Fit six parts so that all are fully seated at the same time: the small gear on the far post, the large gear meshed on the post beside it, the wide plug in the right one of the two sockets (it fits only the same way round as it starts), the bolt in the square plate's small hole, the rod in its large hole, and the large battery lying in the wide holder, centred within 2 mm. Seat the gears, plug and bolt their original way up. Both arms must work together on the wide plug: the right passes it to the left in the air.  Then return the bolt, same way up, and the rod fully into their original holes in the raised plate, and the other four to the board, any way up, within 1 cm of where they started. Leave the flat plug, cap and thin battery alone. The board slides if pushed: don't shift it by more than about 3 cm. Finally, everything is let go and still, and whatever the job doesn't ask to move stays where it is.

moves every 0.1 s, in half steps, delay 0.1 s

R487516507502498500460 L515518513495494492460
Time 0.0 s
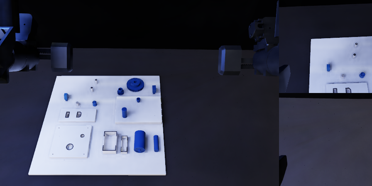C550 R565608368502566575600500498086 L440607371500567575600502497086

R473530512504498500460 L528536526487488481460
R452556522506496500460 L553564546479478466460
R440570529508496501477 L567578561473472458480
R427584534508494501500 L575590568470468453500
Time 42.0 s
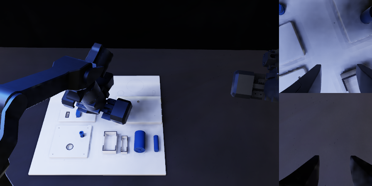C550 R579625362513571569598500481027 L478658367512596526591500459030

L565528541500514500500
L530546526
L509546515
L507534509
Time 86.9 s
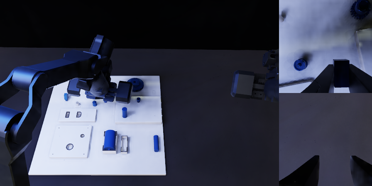C550 R579625362513571569598500481027 L478662387509592537597500476009

L615496547500528500491
L615496547500528500491
L615496547500528500491
L599508542500526500491
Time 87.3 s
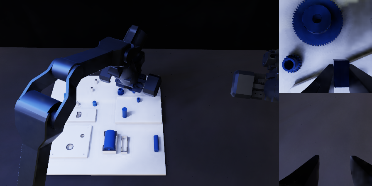C550 R579625362513571569598500481027 L498662396516592535591500459009

L585518537502522500491
L546534522500512500491
L519542508
L502536502
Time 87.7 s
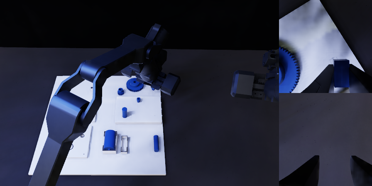C550 R579625362513571569598500481027 L512667401520592533585500448009

L500524502
L502508500
L500504500
hold
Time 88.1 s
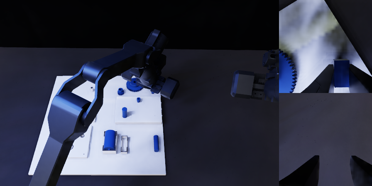C550 R579625362513571569598500481027 L511671401520592532585500448009

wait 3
L500500500500500500539
L500502498500500500539
L500500500500500500533
L500500500500500500512
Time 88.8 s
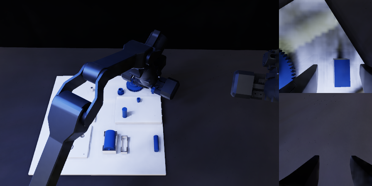C550 R579625362513571569598500481027 L511672401520593532585500448043

hold
hold
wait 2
L498476496
L496454494
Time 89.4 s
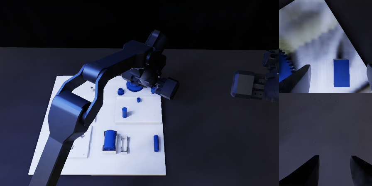C550 R579625362513571569598500481027 L511671401520593532585500448049

L477434466496494502500
L459426441494490502500
L441456411484476505500
L430486396475464506500
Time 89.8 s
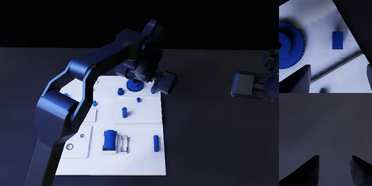C550 R579625362513571569598500481027 L506658393518594530588499453049

L425506386473460506500
L427508386475464506500
L427506388477466506500
L427506388475464506500
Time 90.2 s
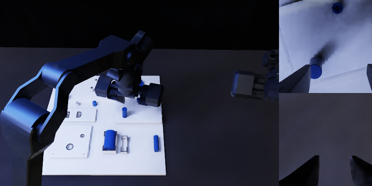C550 R579625362513571569598500481027 L492657371507598517597497477049

L430522394477466506500
L436534401480472504500
L461550439488484503500
L484556477496494500500
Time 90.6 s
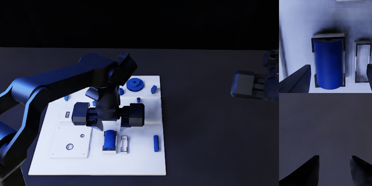C550 R579625362513571569598500481027 L478661351500600504600500498049

L498548498
L500536502
L500516502
L498506500
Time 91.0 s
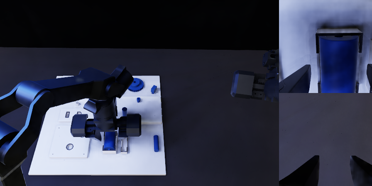C550 R579625362513571569598500481027 L477670349500600503600500500049

hold
hold
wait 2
L500500500500500502474
L502500500500500500474
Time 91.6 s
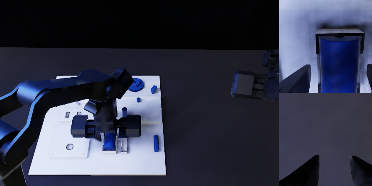C550 R579625362513571569598500481027 L477670349500600503600500500042

L502500502500500500488
L500500500500500500494
L500500500500500500494
L500500500500500500494
L500500502500500500504
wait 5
L500480500
L500460498
